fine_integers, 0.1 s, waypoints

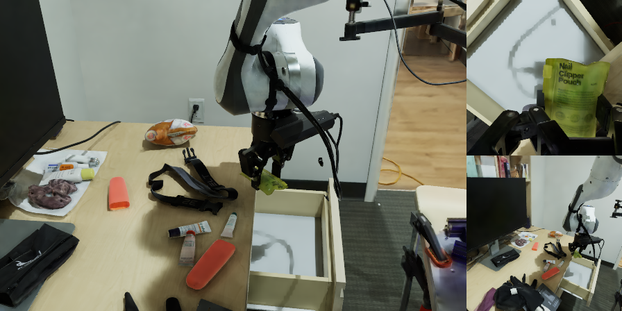R 435 -306 48, 3 -2 -100, 63 78 0, 53. Camera 315 563 631, 18 -84 -51, -98 -21 0
43459,-30566,4832,10365,29265,-168,5258

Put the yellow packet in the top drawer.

40438,-36745,5826,7243,29607,-83,1287
